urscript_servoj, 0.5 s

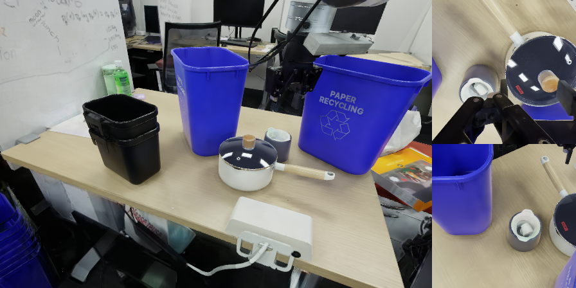R joints 8 6 -2 -123 2 132 19, 565 61 239, 6 2 -100, 27 96 4, 59. Camera 265 527 459, 65 -54 -54, -62 -78 3
servoj([0.1443, 0.1016, -0.0420, -2.1468, 0.0409, 2.3018, 0.3380])
rq_move(84)

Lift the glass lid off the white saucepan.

servoj([0.2177, 0.3665, -0.0351, -1.9999, -0.0631, 2.4761, 0.5631])
rq_move(83)
